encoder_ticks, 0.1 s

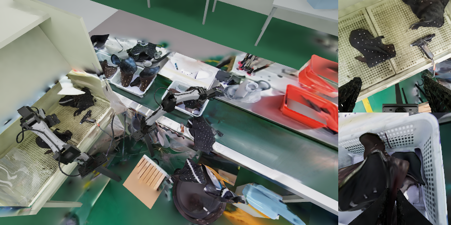R joints -108 137 129 -69 -31 -32, -75 -748 179, 43 -36 -82, -88 -36 -31, 12. L joints 13 77 99 -85 6 10, 273 276 371, 46 1 -89, 1 -100 0, 94. Camera -562 -57 1315, 40 -31 -86, -61 -80 0
818,3602,3518,1268,1691,1685,12,2191,2921,3176,1084,2112,2164,94

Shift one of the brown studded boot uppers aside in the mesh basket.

821,3585,3529,1253,1686,1686,0,2191,2921,3176,1084,2112,2164,94
